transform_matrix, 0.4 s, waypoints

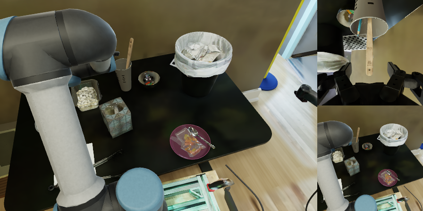R 695 17 278, 44 -77 -47, 87 50 -1, 67. Camera -201 0 866, 64 -15 -75, -23 -97 0
matrix: -0.240 0.865 0.440 0.695 0.404 0.501 -0.765 0.017 -0.883 -0.006 -0.470 0.278; gripper: 0.067

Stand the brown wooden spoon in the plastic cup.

matrix: -0.235 0.866 0.441 0.692 0.406 0.500 -0.765 0.024 -0.883 0.000 -0.469 0.289; gripper: 0.085
